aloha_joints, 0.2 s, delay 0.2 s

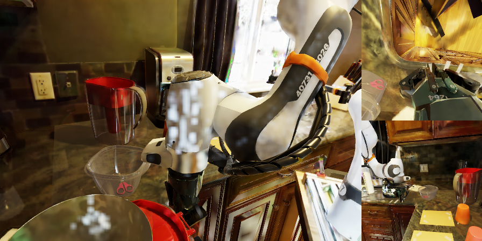R joints 18 9 11 -138 -6 149 -19, 434 253 13, 0 0 -100, -80 60 0, 14. Camera 326 593 416, 31 -87 -37, -94 -35 4
[0.320, 0.163, 0.197, -2.402, -0.112, 2.594, -0.328, 0.16]

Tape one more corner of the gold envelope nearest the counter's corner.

[0.267, 0.074, 0.186, -2.422, -0.066, 2.524, -0.348, 0.00]
